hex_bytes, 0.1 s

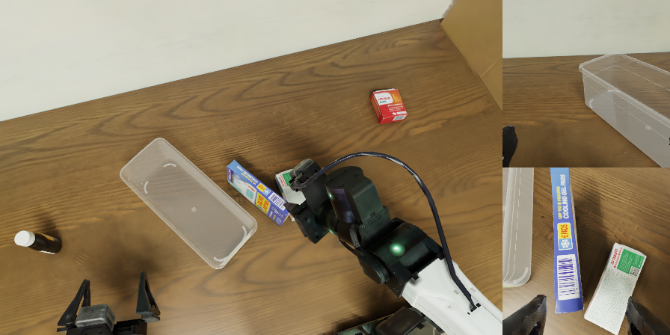R 95 618 179, -44 74 50, 75 0 66, 49. L -241 607 21, -13 12 98, 99 -2 14, 95. Camera 776, 0 93 37, 100 0 0

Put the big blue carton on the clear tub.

8177EB8188137CD7DE7B8800800800800800800014
